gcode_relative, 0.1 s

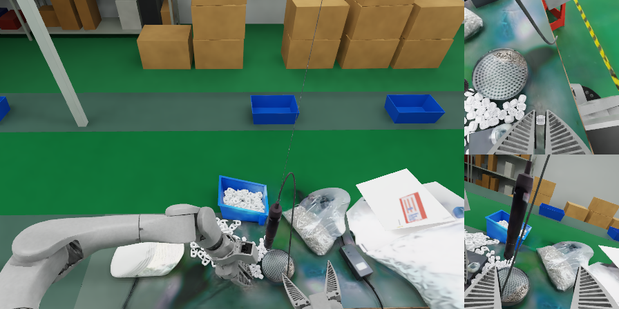R 357 -255 176, 92 1 -39, 13 -95 28, 119. L 385 -98 49, -9 -42 -90, -98 22 0, 13. Camera 33 -32 984, 70 -2 -72, -2 -100 1

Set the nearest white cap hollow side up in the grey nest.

T2 G91 G1 X2.0 Y0.0 Z3.9 A-0.1 B0.0 C1.1 S7.8
